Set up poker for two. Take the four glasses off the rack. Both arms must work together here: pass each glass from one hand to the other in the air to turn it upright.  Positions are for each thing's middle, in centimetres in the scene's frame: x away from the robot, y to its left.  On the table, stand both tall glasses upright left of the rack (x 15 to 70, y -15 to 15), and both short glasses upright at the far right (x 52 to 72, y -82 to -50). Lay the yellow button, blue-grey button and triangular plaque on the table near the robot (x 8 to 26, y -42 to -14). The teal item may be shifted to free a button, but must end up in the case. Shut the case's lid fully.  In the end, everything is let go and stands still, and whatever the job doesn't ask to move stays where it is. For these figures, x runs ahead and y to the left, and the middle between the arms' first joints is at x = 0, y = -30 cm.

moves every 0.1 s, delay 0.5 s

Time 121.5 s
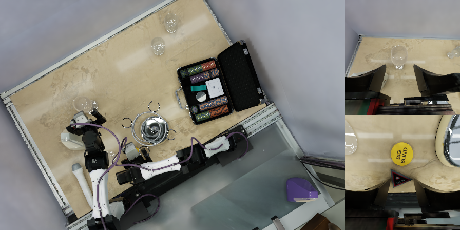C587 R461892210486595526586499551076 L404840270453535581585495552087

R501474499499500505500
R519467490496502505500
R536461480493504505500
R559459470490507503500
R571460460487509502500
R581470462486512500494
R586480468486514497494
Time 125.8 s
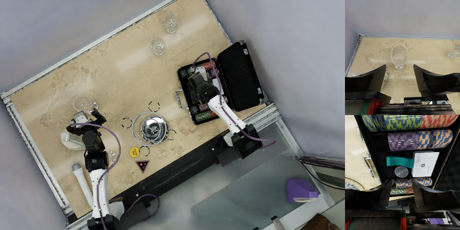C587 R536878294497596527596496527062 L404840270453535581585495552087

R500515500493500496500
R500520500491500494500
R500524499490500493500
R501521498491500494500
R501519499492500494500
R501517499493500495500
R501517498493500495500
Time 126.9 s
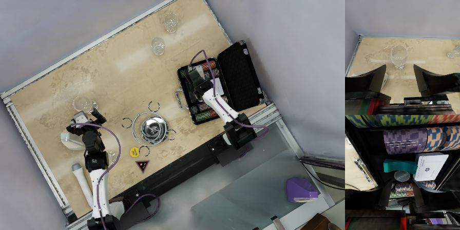C587 R535886295504599516596492527062 L404840270453535581585495552087

R500503499
R500503499
R501503499
R502503499
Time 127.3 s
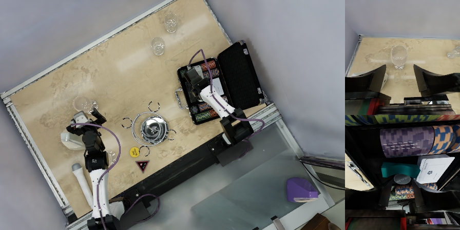C587 R536888294506599513596491528062 L404840270453535581585495552087

R502503499
R502503499
R502503499499500499482
R502502499499500499482
R502502499499500499487
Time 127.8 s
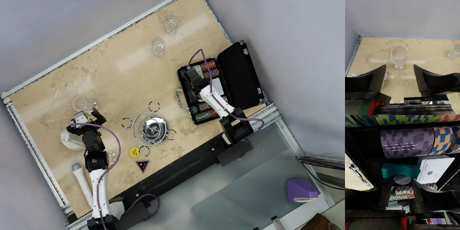C587 R535888295506599512596491528062 L404840270453535581585495552087

R501502498499500499494
R501502498499500500494
R501502498499500500494
R501502498499500500504
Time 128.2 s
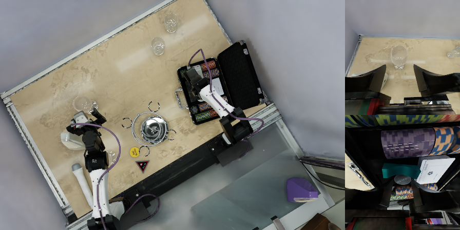C587 R535888295507599512596490528050 L404840270453535581585495552087

R500502498
R500502498
R501502498
R501502498
R501502498
R500502498
R500502498
R501494497503500502500
R501485496506499504500
R501472491512499507500
R501458487517499511500
R495453466522503511500
R490455447524507510500
R488470426519508510500
R493482420514510511500
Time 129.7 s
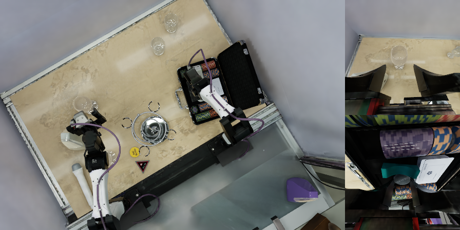C587 R536887294505599515596491528050 L404840270453535581585495552087

R497498420506507508500
R498509421500504505500
R496519423496502499500
R495524426495503495500
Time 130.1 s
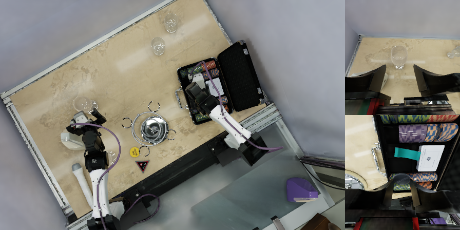C587 R530871281489592538595498531050 L404840270453535581585495552087

R479531450498514494500
R461534472501524496500
R453531493503527501500
R451526500504522508500
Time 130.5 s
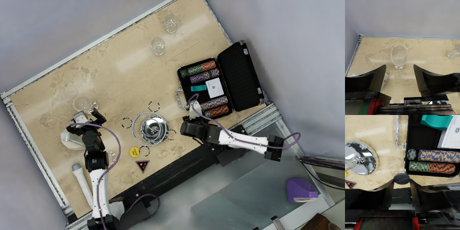C587 R524871252478590538591506540050 L404840270453535581585495552087

R466516503503515511500
R478512505503509510500
R486504506503506508500
R493500507503504505500
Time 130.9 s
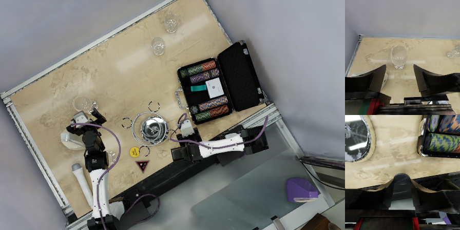C587 R518885238497592538594490531050 L404840270453535581585495552087

R498499507503503503500
R502499507503503501500
R502499507503503501500
R502499507503503501500
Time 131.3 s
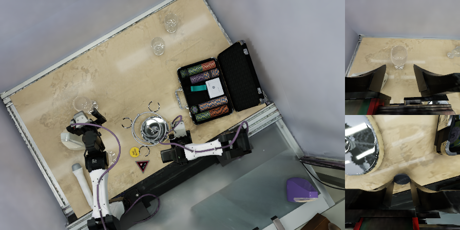C587 R510891237494592539598497522050 L404840270453535581585495552087

R503499507503502500500
R504500505
R504500503
R504500502
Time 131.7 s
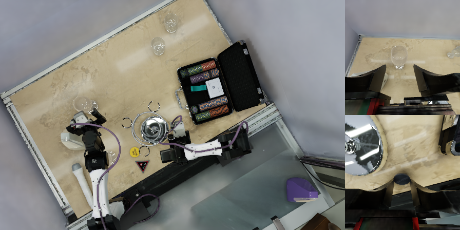C587 R509891237493592539598499521050 L404840270453535581585495552087

R504500501
R504500501
R504500501
R504500501
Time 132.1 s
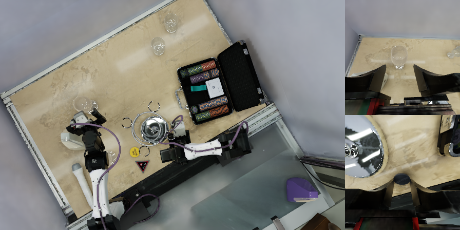C587 R509890238492591541598500519050 L404840270453535581585495552087

R504500501
R503500501
R503500500
R502500500
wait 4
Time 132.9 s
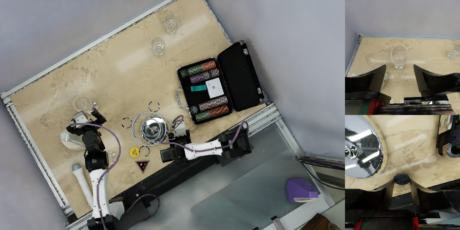C587 R509890238492591542598500519050 L404840270453535581585495552087

hold
hold
R498500499
R498500498
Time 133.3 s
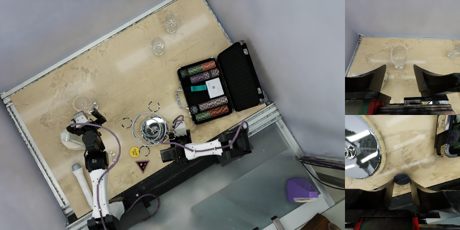C587 R510890239494591542598498518050 L404840270453535581585495552087

R498500498
R498500498499499501514
R498500499499499501514
R498500499499500501512
R498500498
R497499498
R497499498
R497499499
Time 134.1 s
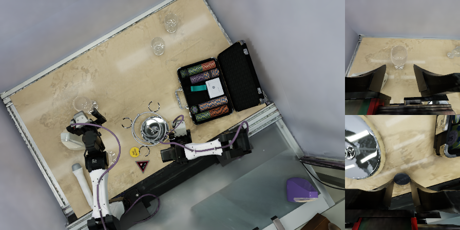C587 R510891239494591542598498519063 L404840270453535581585495552087

R497490498498500506500
R497481498497500511500
R512473506500493514500
R528470513504486514500
R545474525512476509500
R552476535519468505500
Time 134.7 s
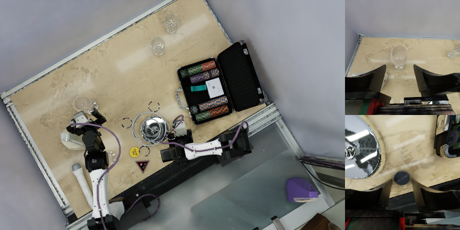C587 R510890239493591542598499519063 L404840270453535581585495552087

R547462542524468500519
R541446545526470496519
R537433547526477491514
R538425547526481488500
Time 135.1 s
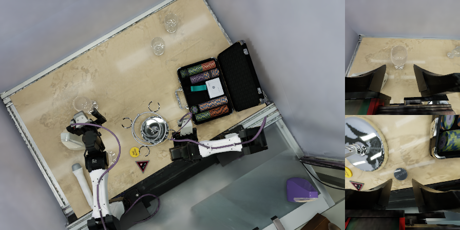C587 R516881241473588539595518527063 L404840270453535581585495552087

R542425550524489482500
R547430551522495478500
R548442555514504471500
R545452559507510467500
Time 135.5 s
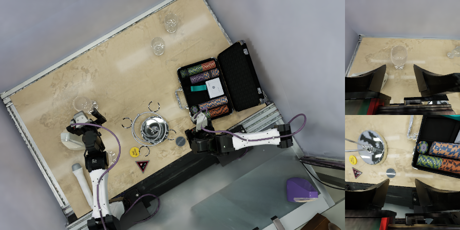C587 R528867252455577545583518553082 L404840270453535581585495552087

R545465564498514466500
R543472567493515469500
R551479564490514475500
R556480560490513480500
